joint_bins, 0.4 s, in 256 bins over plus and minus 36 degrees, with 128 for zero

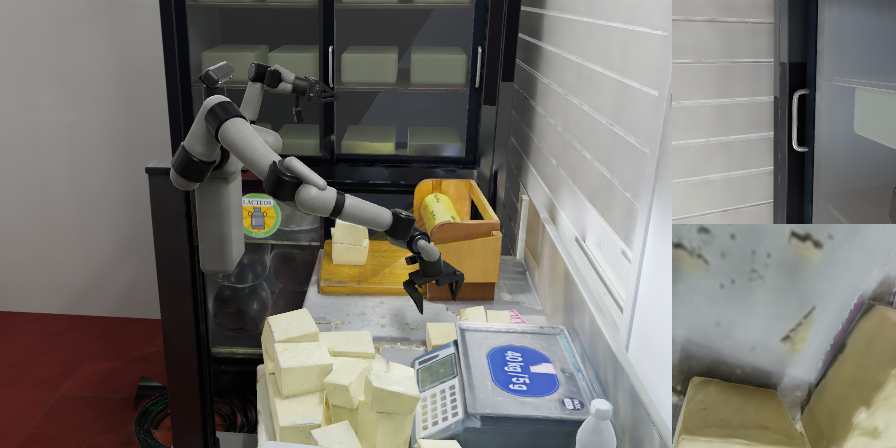R joints -58 30 -61 -57 -22 -11 -56, 580 -205 92, 19 9 -98, 87 45 21, 90. L joints 27 55 119 -127 -11 -86 -72, 245 435 494, 90 33 -29, -35 94 -1, 89. Camera 498 -1750 857, -10 93 -34, 99 11 0

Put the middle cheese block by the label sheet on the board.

127 129 123 100 146 193 164 255 128 128 128 128 128 128 128 252
